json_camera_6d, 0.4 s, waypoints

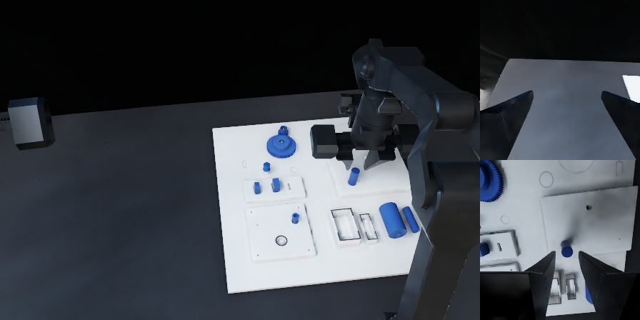R 219 10 810, 1 58 81, 100 0 -1, 30. L -337 -46 602, -12 -16 98, 99 -13 10, 86. Camera 701, -1 -65 -76
{"right": {"position": [0.219, 0.010, 0.810], "rotation": [0.007, -0.815, 0.580, 1.000, -0.002, -0.015], "gripper": 0.030}, "left": {"position": [-0.337, -0.046, 0.602], "rotation": [-0.113, -0.979, -0.170, 0.986, -0.131, 0.099], "gripper": 0.086}}

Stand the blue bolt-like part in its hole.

{"right": {"position": [0.219, 0.031, 0.836], "rotation": [0.007, -0.816, 0.579, 1.000, -0.003, -0.017], "gripper": 0.030}, "left": {"position": [-0.337, -0.046, 0.601], "rotation": [-0.113, -0.979, -0.172, 0.986, -0.132, 0.099], "gripper": 0.086}}
